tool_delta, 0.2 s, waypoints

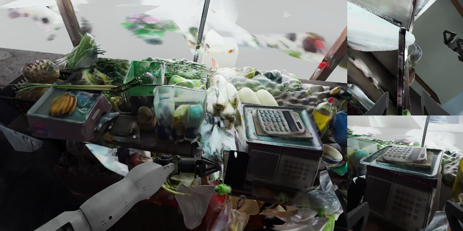R 487 466 170, -23 14 96, 97 0 23, 90. L 177 636 321, 100 -7 -7, -10 -71 -69, 37. Base. Head 10 47. Camera 685, 0 73 69, 100 -1 0

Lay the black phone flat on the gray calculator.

L505493512493499501501
